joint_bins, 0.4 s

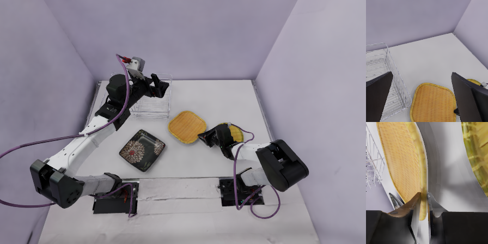R joints 25 80 16 26 -3 79, 277 -131 38, 70 38 -61, -45 -43 -78, 11. L joints -27 75 67 5 8 -15, 381 82 362, 83 -56 -5, -53 -81 26, 88. Camera -123 1 852, 52 -3 -85, -3 -100 2

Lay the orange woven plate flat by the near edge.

128 127 128 132 127 129 0 128 128 128 128 128 128 255
